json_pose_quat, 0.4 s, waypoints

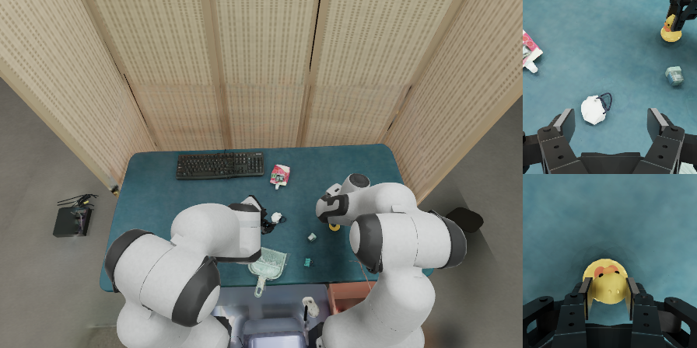R 459 -266 56, 0 1 -100, 66 -75 -1, 29. L 415 34 152, 41 -57 -71, -81 -59 0, 65. Camera -89 45 1193, 57 2 -82, 5 -100 1
{"right": {"position": [0.459, -0.266, 0.056], "rotation": [0.004, -0.935, -0.355, -0.001], "gripper": 0.029}, "left": {"position": [0.415, 0.034, 0.152], "rotation": [0.174, 0.823, -0.420, 0.340], "gripper": 0.065}}

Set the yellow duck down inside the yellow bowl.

{"right": {"position": [0.452, -0.268, 0.044], "rotation": [0.000, -0.933, -0.361, 0.001], "gripper": 0.000}, "left": {"position": [0.415, 0.033, 0.152]}}
